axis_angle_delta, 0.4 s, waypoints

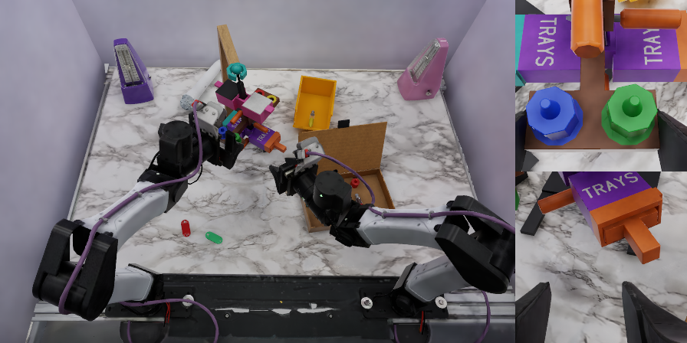R 298 -7 155, 85 52 -11, 52 -85 -4, 40. L 357 122 174, 77 -58 -26, -58 -81 9, 70. Camera -175 60 936, 50 -1 -87, 0 -100 1

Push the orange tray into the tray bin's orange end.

right position: -1.7 -1.9 -1.9; rotation: -0.80 0.59 0.07 4.7; gripper: 4.0
left position: 0.4 0.3 -0.7; rotation: 0.28 -0.09 0.96 20.2; gripper: 5.8
